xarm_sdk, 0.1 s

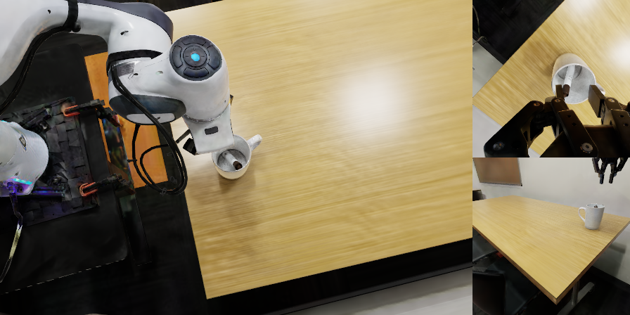R 466 -136 240, -1 -5 -100, 74 67 -4, 37. Camera 442 -394 1193, 6 21 -98, 96 -28 0
arm.set_servo_cartesian([465.6, -135.6, 239.9, -177.6, 1.8, 131.9])
arm.set_gripper_position(353)

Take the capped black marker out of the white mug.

arm.set_servo_cartesian([488.6, -154.5, 208.7, -179.5, 1.0, 117.5])
arm.set_gripper_position(295)
